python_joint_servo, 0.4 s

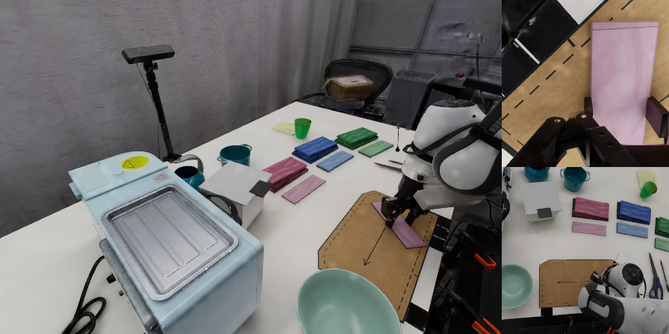R joints 12 7 -19 -162 8 168 27, 356 -58 12, -1 0 -100, 67 74 0, 55. Camera 347 580 523, 55 -63 -55, -76 -65 0
arm.servo_j([0.204, 0.121, -0.325, -2.829, 0.147, 2.936, 0.479])
arm.gripper.move(0.055)

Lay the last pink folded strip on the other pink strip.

arm.servo_j([0.239, -0.026, -0.408, -2.833, -0.057, 2.806, 0.634])
arm.gripper.move(0.016)
